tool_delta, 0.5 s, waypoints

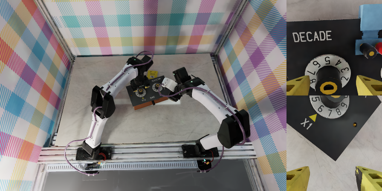R 174 806 484, -18 89 41, 46 -29 84, 56. L -21 824 521, 5 100 9, 95 -7 30, 54. Camera 959, -1 87 49, 100 1 0

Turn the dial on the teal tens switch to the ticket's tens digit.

R512511484492512505501 L489494512508494499497
